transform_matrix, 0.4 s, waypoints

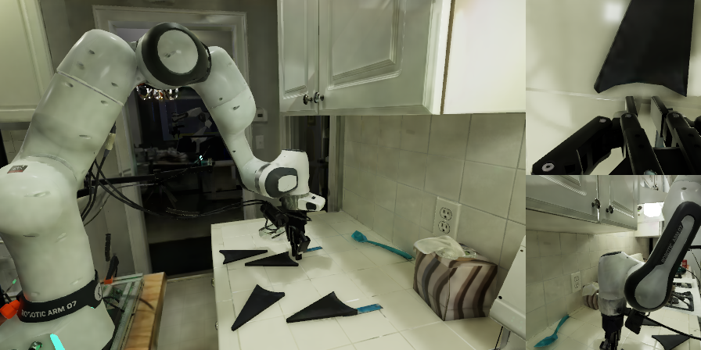R 554 199 13, 2 1 -100, -11 99 1, 21. Camera 282 -526 462, 22 95 -23, 97 -24 -4
matrix: -0.994 -0.110 0.020 0.554 -0.110 0.994 0.015 0.199 -0.021 0.013 -1.000 0.013; gripper: 0.021

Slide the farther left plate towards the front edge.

matrix: -0.996 -0.093 0.000 0.493 -0.093 0.996 0.002 0.196 0.000 0.002 -1.000 0.023
